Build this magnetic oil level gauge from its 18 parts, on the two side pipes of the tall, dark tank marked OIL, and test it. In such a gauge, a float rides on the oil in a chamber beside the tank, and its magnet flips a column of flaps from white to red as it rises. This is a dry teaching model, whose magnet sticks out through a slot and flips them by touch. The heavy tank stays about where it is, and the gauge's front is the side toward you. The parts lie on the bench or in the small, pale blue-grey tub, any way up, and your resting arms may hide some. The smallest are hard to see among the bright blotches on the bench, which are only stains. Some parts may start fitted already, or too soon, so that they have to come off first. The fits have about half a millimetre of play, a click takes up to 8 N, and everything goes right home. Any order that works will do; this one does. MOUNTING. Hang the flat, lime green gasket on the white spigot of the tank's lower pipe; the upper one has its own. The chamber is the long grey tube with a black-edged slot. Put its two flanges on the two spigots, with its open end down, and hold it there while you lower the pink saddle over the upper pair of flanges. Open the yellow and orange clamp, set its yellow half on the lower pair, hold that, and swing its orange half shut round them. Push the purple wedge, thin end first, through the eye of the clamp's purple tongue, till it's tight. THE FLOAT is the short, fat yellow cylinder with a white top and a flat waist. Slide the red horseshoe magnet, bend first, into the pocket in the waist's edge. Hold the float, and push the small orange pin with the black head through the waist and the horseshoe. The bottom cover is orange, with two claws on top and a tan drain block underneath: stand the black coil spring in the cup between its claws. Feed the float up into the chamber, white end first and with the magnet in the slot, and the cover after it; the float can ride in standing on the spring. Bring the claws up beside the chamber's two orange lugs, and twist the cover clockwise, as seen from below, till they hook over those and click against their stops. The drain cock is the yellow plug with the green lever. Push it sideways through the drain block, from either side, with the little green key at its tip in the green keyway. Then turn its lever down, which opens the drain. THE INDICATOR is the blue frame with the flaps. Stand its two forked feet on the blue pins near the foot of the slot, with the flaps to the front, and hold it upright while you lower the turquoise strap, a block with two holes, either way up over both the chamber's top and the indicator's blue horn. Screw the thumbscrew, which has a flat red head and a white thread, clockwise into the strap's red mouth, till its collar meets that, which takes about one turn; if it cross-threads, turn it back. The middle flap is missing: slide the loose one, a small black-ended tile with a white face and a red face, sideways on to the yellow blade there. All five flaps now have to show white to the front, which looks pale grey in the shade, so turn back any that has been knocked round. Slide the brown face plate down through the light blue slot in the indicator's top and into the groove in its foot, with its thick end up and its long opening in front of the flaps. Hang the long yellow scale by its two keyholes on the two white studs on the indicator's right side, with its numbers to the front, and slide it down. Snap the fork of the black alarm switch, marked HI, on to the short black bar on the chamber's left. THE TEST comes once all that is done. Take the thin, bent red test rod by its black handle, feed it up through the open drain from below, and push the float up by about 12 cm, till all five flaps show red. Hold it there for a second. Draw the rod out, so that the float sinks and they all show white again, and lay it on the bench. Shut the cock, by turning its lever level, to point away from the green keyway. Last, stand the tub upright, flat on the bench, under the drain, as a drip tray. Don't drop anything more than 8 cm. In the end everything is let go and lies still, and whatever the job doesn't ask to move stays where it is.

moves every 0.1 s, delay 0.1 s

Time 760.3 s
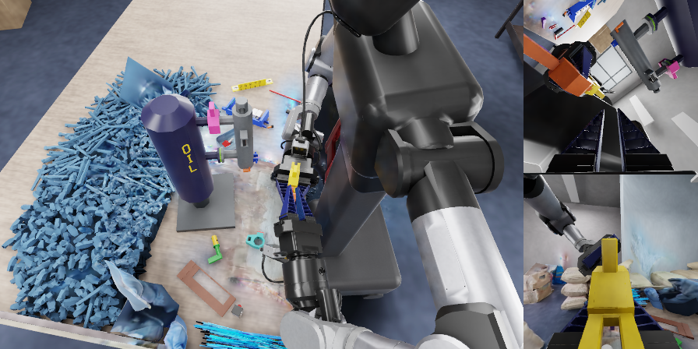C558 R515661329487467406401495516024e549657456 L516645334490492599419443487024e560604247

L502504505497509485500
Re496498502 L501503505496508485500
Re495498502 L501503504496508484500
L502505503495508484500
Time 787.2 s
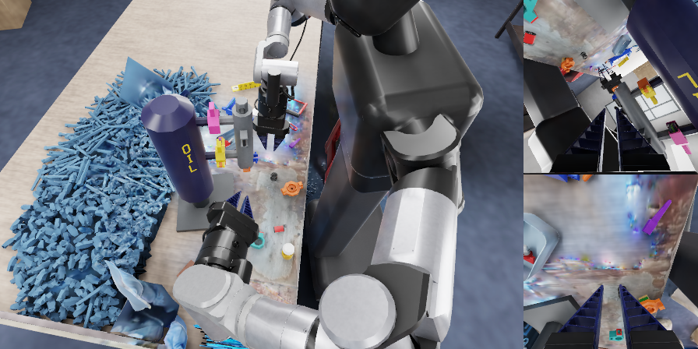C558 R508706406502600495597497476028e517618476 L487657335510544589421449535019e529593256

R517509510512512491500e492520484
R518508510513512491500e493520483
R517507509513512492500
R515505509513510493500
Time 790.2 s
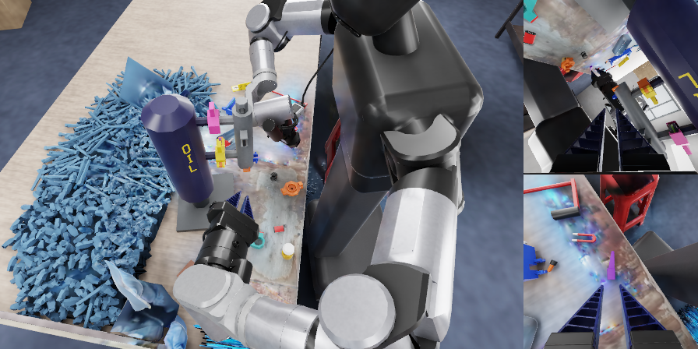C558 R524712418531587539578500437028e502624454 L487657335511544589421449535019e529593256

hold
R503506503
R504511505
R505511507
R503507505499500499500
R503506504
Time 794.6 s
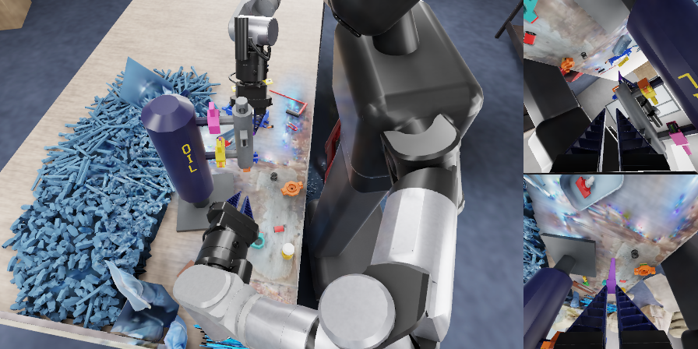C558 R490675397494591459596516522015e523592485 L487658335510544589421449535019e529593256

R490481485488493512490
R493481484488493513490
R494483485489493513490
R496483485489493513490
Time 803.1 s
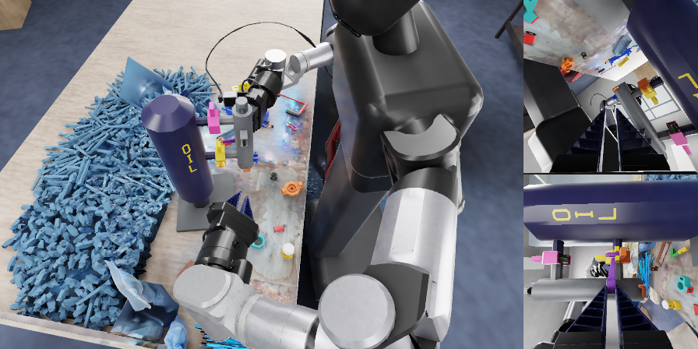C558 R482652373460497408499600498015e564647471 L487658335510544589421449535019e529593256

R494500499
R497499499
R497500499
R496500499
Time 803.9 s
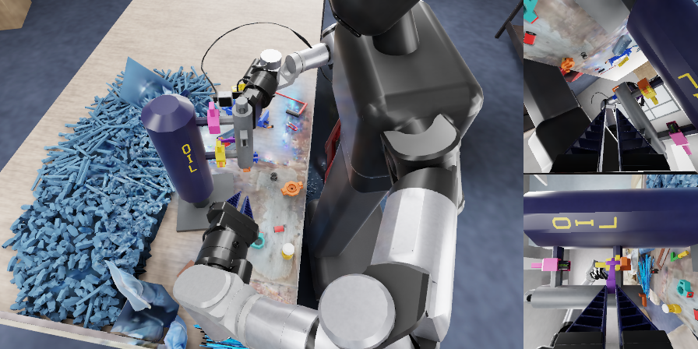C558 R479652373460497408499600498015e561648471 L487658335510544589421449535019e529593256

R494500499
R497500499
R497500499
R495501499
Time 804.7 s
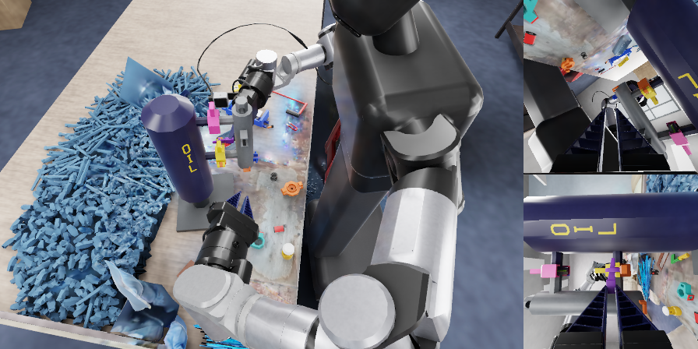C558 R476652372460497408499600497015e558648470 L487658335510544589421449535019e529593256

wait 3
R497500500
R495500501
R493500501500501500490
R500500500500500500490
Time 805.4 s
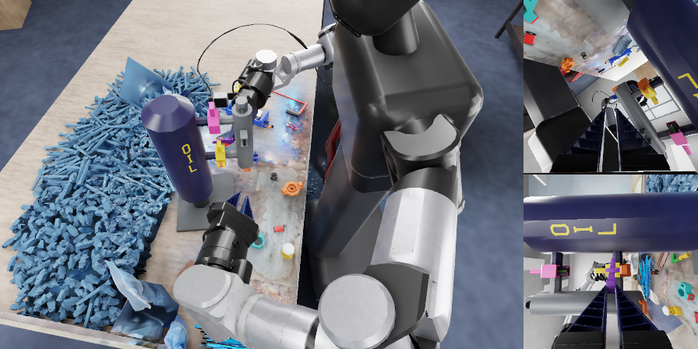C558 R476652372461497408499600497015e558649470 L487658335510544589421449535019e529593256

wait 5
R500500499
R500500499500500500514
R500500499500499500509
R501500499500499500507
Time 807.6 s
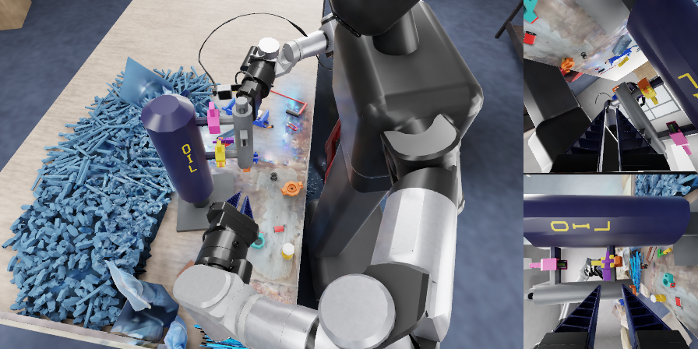C558 R480654380465513407502599513037e558638480 L487658335510544589421449535019e529593256

R511512506517495498500
R512515506518495499500
R515518504518495499500
R515519503518495498500
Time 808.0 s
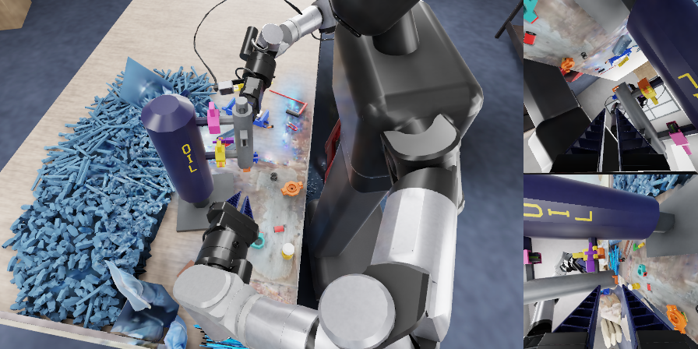C558 R485661383472537412502592538037e551624488 L487658335510544589421449535019e529593256

R516521502517494498500
R516522502517494499500e480481502
R517524501518495498500
R518524500517495498500
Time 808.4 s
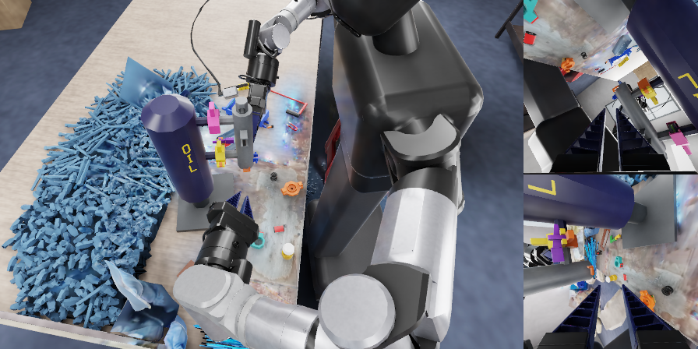C558 R491670384478558421502581559037e543615490 L487658335510544589421449535019e529593256

R517525500517494498500
R517526499517494498500
R516525498517494498500
R516526498517495498500
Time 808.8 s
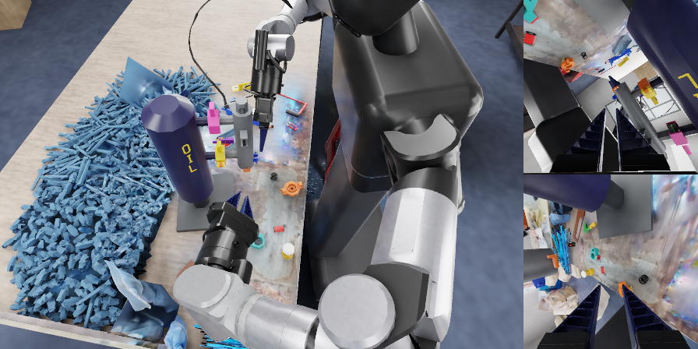C558 R498681385486577438500563578037e534617486 L487658335510544589421449535019e529593256

R514525498517495498500
R515525497517494498500
R512524498517494498500
R511524498517495498500
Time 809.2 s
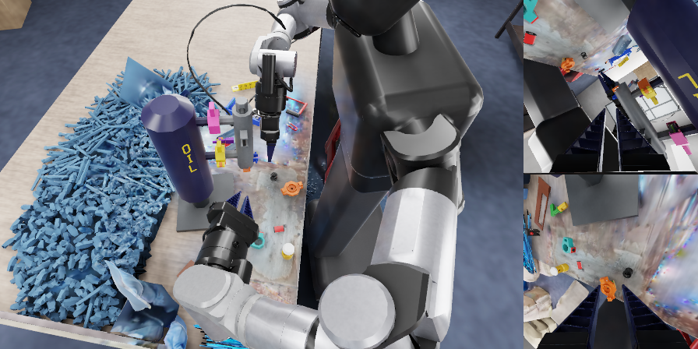C558 R505693385493592462494538592037e521627474 L487658335510544589421449535019e529593256

R508523499517495498500
R508520499516495498500
R503512499510498499500
R502510499510498499500
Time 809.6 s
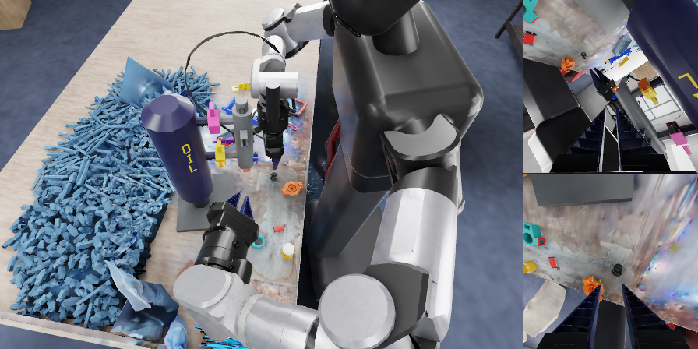C558 R508701385497598481489518598037e512633460 L487658335510544589421449535019e529593256

R501511501512497499500
R502509499510497499500
R500508501507499499500
R499507500504499500500e489491491
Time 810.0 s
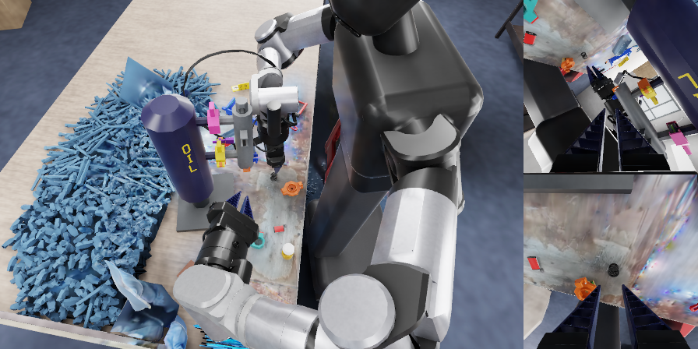C558 R509705385499600495486505599037e508635452 L487658335510544589421449535019e529593256

R499507500e489489495
R498506501502499500500
R499506501
R499505500502500500500
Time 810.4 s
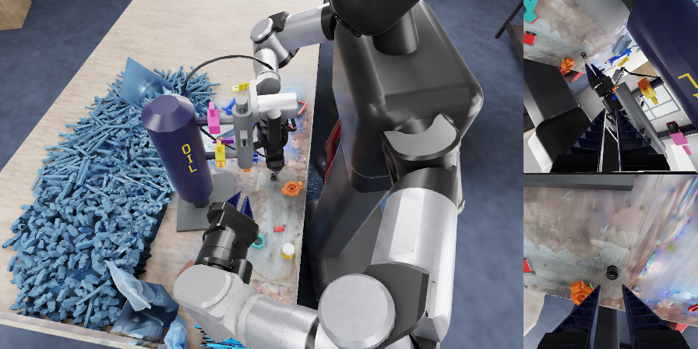C558 R508708385500600498485502599037e504632449 L487658335510544589421449535019e529593256

R500504500e494494495
Re494493497
R498500501
hold
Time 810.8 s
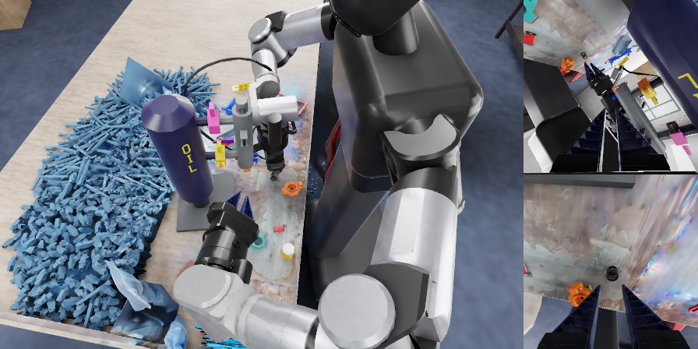C558 R509709385500600500485500599037e503632448 L487658335510544589421449535019e529593256

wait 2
R499507500500499500500
R500513501
R502514502500498500500
R502509500
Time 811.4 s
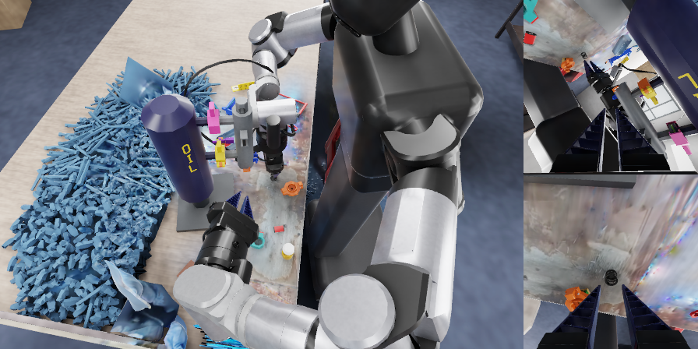C558 R508712386499600500484500599037e504632448 L487658335510544589421449535019e529593256

R502507500
R502507499
R502507500
R501506499
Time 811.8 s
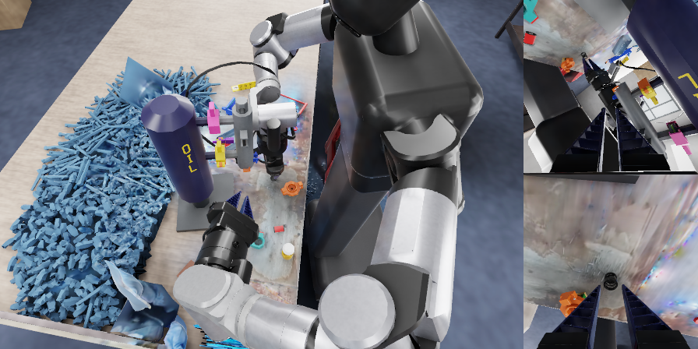C558 R508715386499600500483500599037e505633448 L487658335510544589421449535019e529593256

R501506499
R501506499
R502505500
R502503499500500499464
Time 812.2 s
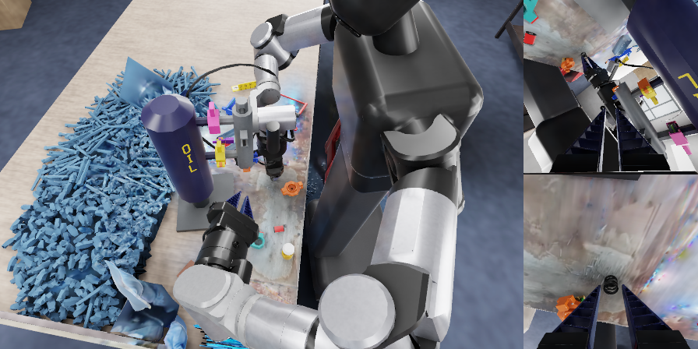C558 R508717386499600500483500599037e505634448 L487658335510544589421449535019e529593256

R502501499500499499464
R501500499500499500477
R501500499500500500477
R501500499500500500477
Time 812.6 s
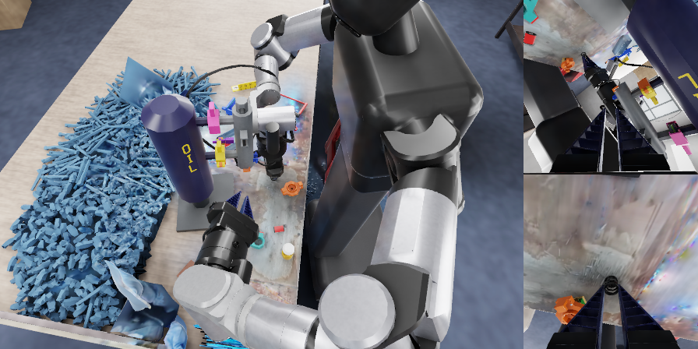C558 R508717386500600500483500599024e505634448 L487658335510544589421449535019e529593256

hold
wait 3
R500488500
R500477500
R493469509500501501490
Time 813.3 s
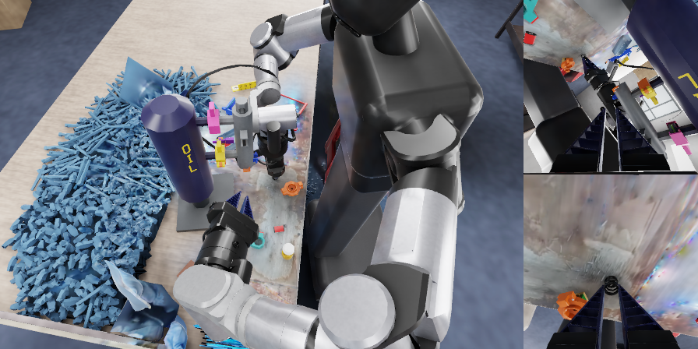C558 R509713386500600500483500599024e505632450 L487658335510544589421449535019e529593256

R490467519500503501490
R486464531500503501490
R484463537499502500490
R482464540499502501490
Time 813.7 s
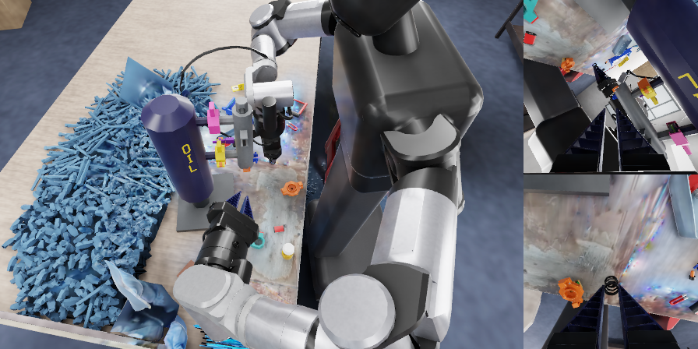C558 R506701396501600500486500599024e504624457 L487658335510544589421449535019e529593256

R482465540499502502490
R482467541500502501490e516460536
R481468542500503501490e520460532
R480468543500503501490
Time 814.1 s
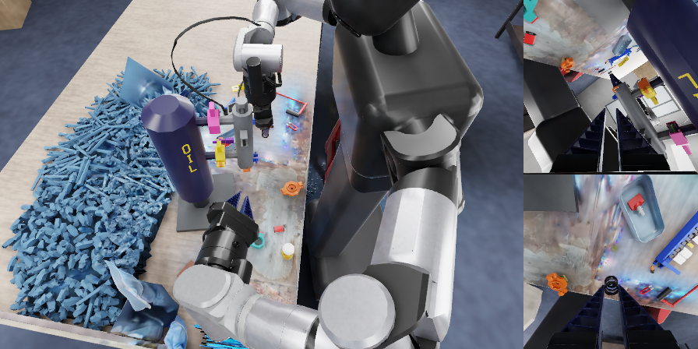C558 R499687413501600500488500599024e510609473 L487658335510544589421449535019e529593256

R481468543
R482471542500503501490
R482473541500504502490
R486478533500504501490
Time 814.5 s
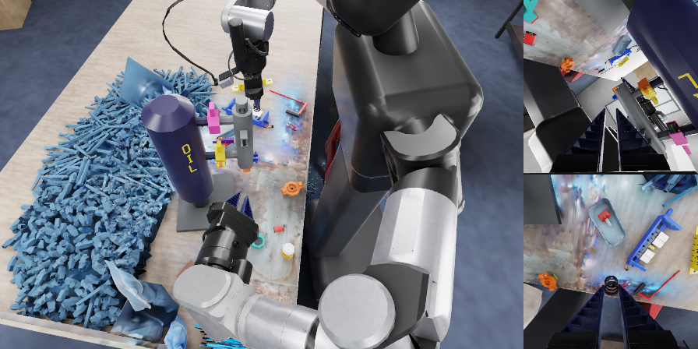C558 R492675431501600500491500600024e520595483 L487658335510544589421449535019e529593256

R488482527500504501490
R496492513497495500490
R501500501494486499490
R507506493493483498490
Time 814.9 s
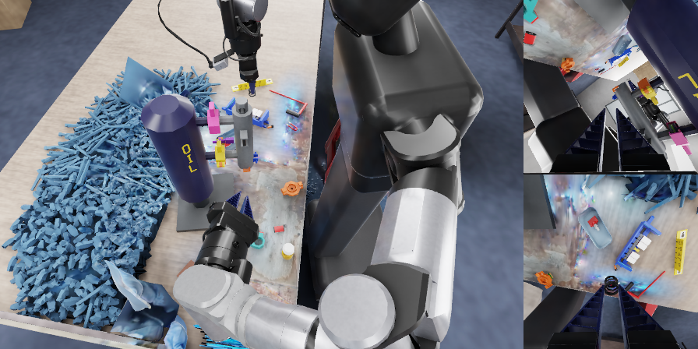C558 R490670438502600496483504598024e527589487 L487658335510544589421449535019e529593256

R508508492494484498490
R512511488494484498490
R514512485493483498490
R518515482493483498490
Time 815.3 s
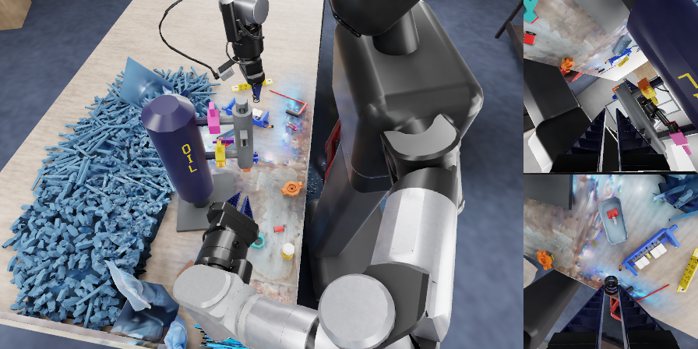C558 R494674434506599487459514590024e527591487 L487658335510544589421449535019e529593256

R520516479493483498490
R522517477494483498490
R521517476494485498490e495522497
R515513482495489499490e497518498
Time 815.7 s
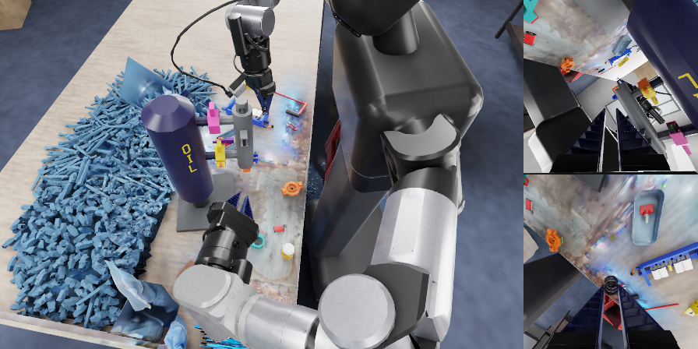C558 R501680426512597481442522578024e526595487 L487658335510544589421449535019e529593256

R514512482496491499490
R516514477496490500490
R521516473495488499490
R520515473496490499490
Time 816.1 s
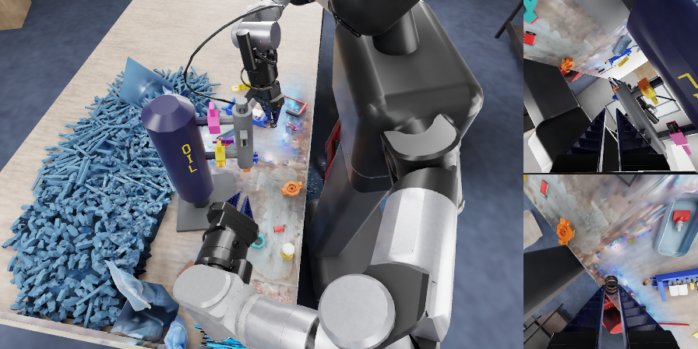C558 R509686415517596477429528565024e523605484 L487658335510544589421449535019e529593256

R519515473497491499490
R520515473497491500490
R512509483498495500490
R512508482499497500490
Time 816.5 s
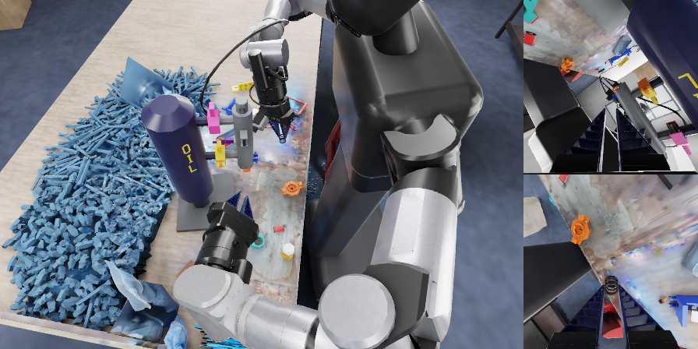C558 R516692406520595475423531556024e519614479 L487658335510544589421449535019e529593256

R513511475499497501490
R518513469498495500490
R510508482499497500490
R508507481501500500490
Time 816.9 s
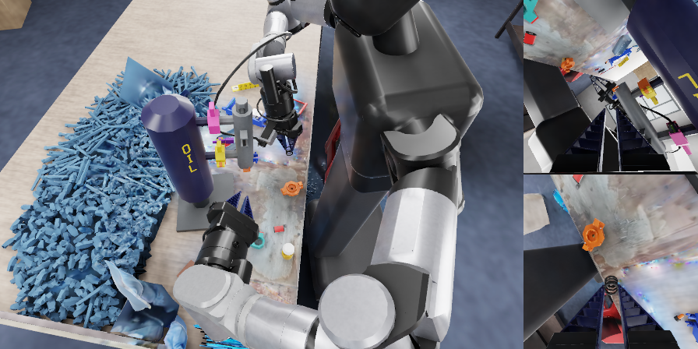C558 R521696396521594474420532552024e515622472 L487658335510544589421449535019e529593256

R509509474502502502490e491527474
R513510467e491531468
R509506481501500500490
R504505480504506502490
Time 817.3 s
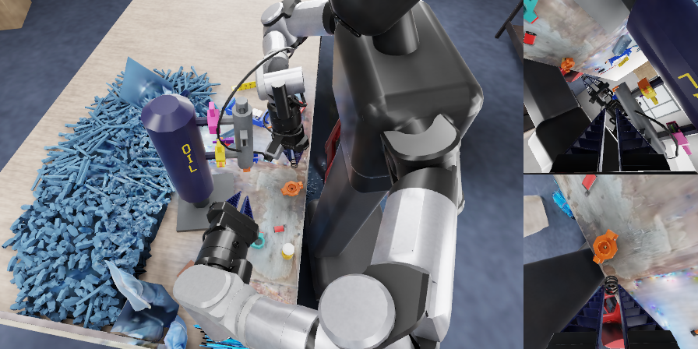C558 R525699386519595476421529554024e512630463 L487658335510544589421449535019e529593256

R502506474506511504490
R505504474504508502490
R500503481506510503490
R496503483507514504490
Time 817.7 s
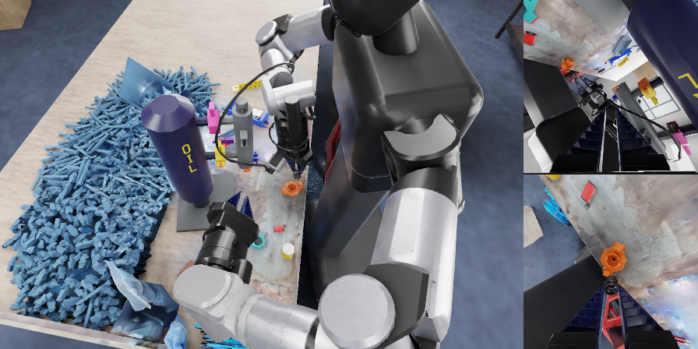C558 R526701376511598482430520568024e508636449 L487658335510544589421449535019e529593256

R498501489504509502490e488495478
R496501493505509502490e486490480
R493502494508514504490
R497501494505509502490
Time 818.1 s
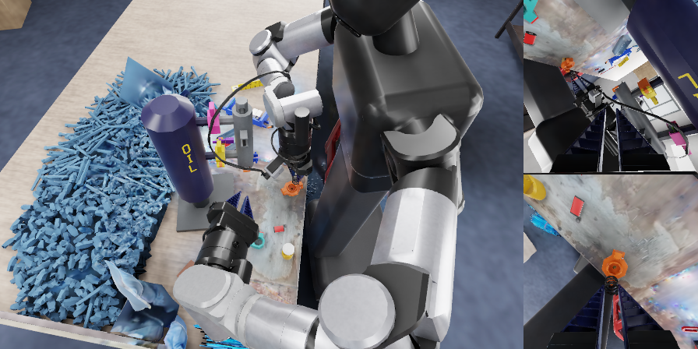C558 R525702373505599488441513579024e504636440 L487658335510544589421449535019e529593256

R496502497505509502490e489490484
R494502498508514503490e487486479
R495504498506509503490
R497506500503504501490
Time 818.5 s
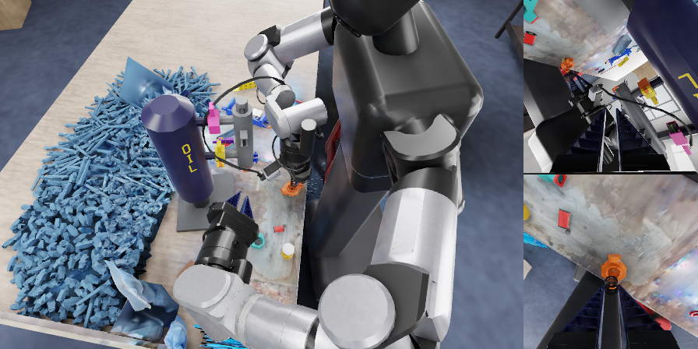C558 R523703371500600497455503589024e500633432 L487658335510544589421449535019e529593256

R498506501502503500490e493490496
R499506500501504501490e491487495
R496506501502503502490
R498504502
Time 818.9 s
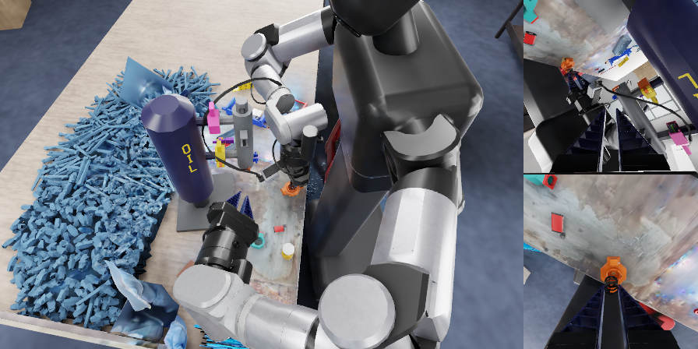C558 R523705371499600500459500591024e499631429 L487658335510544589421449535019e529593256

hold
Re497495500
Re497495500
hold
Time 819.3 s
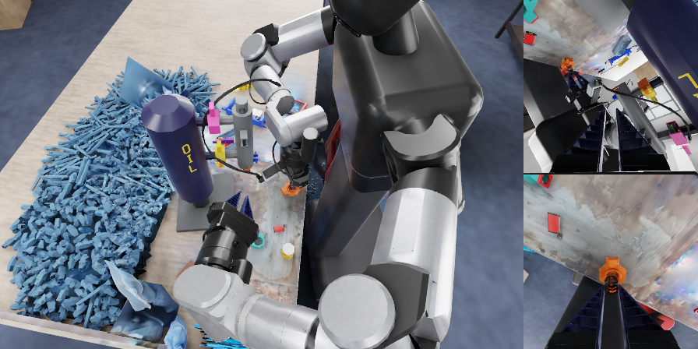C558 R523706371499600500459500591024e498630429 L487658335510544589421449535019e529593256

hold
hold
R499502500
R500505500
R500505501
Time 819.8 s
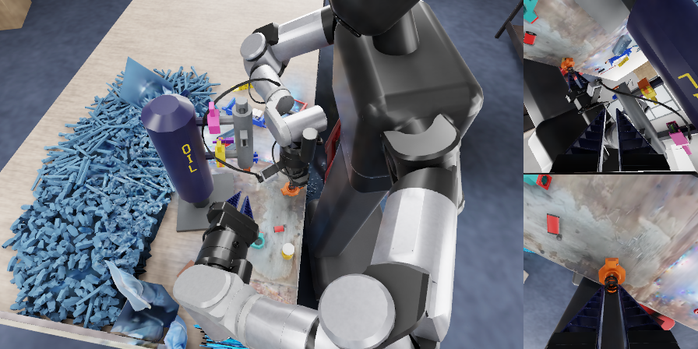C558 R523706371499600500459500591024e498630429 L487658335510544589421449535019e529593256

R501505501
R500506501e497494500
R501506501e496493500
R499505501
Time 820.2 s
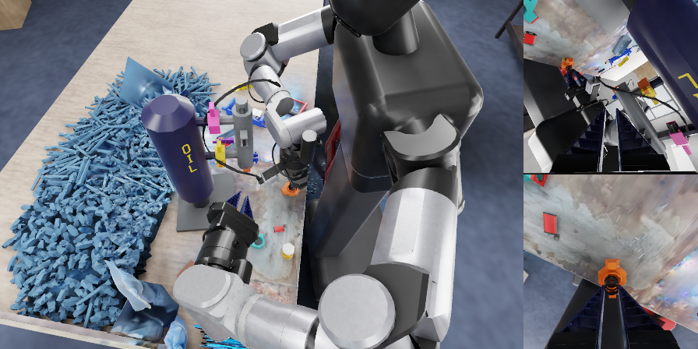C558 R523708371499600500459500591024e498630429 L487658335510544589421449535019e529593256

R500505501
R501505500
R501505501
R501506501499501499490
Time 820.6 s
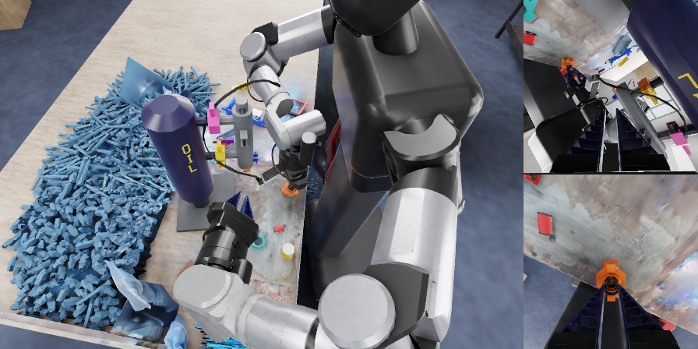C558 R523710372499600500460499591024e498630429 L487658335510544589421449535019e529593256

R501505501
R501503501
R500500500
hold
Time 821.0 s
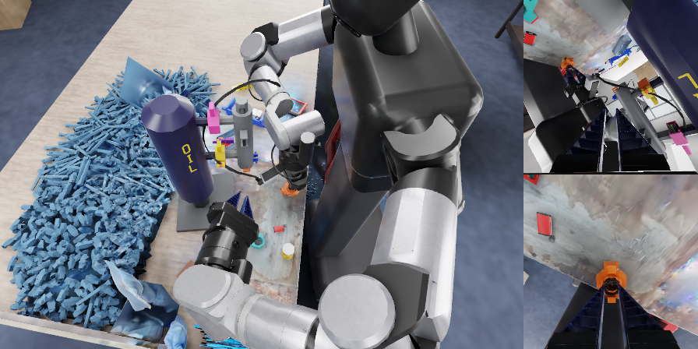C558 R523711372500600499460501592024e498630430 L487658335510544589421449535019e529593256

R500499500
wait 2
R500500500500500500540
R500500500500500500540
R500500500500500500536
R500500500500500500517
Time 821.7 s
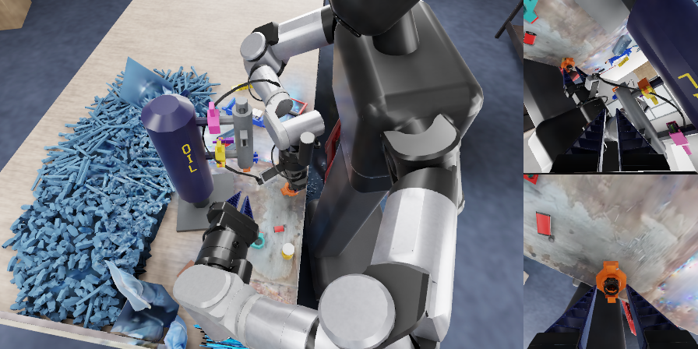C558 R523711372500600499460501592062e498630430 L487658335510544589421449535019e529593256

hold
hold
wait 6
R500505500
R500508500
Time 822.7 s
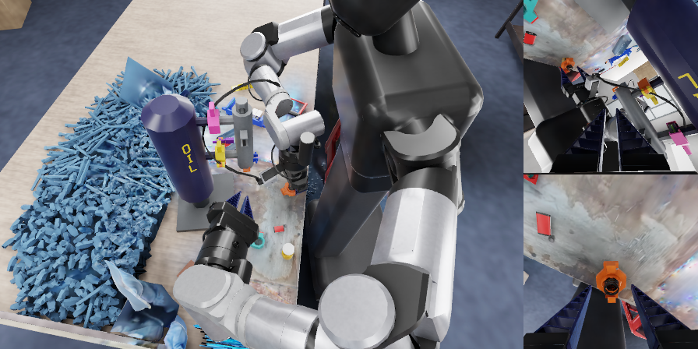C558 R523711372500600499461501592066e498630430 L487658335510544589421449535019e529593256

R501509500
R502508499
R502507499
R501506500
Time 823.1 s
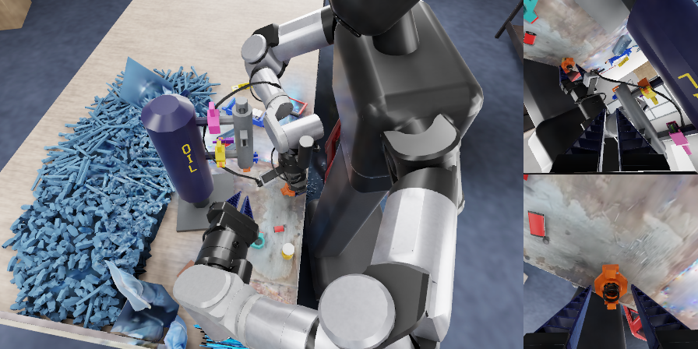C558 R523715372500600499461500592066e499631430 L487658335510544589421449535019e529593256

R501506500
R501506500
R501504499
R501502499500499500460
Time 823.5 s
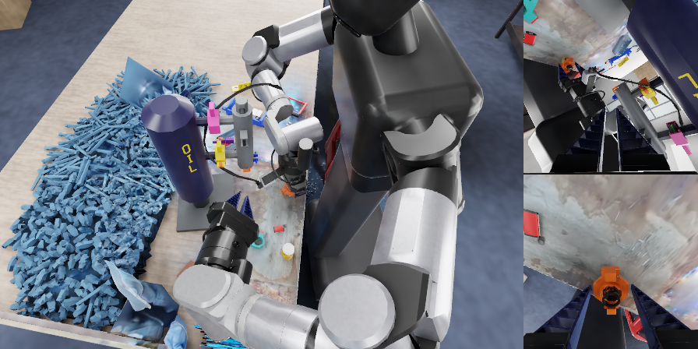C558 R523717372500600499461500592066e500632430 L487658335510544589421449535019e529593256

R501501499500499500460
R501500499500499500460
R500500500500500500460
R500500500500500500460
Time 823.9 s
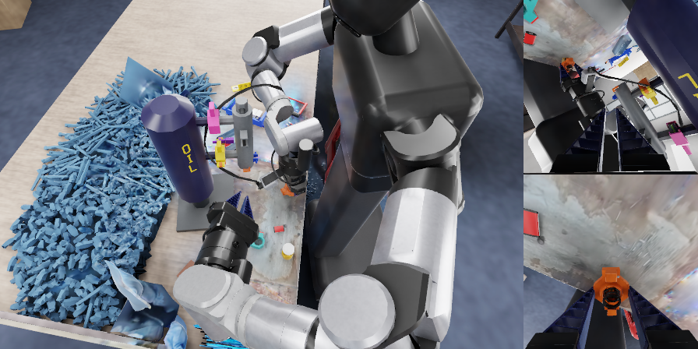C558 R523717372500600500460500592052e500632429 L487658335510544589421449535019e529593256

R500500500500500500460
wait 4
R499497504500495500490
R497493509500491500490
R495494513500488500490
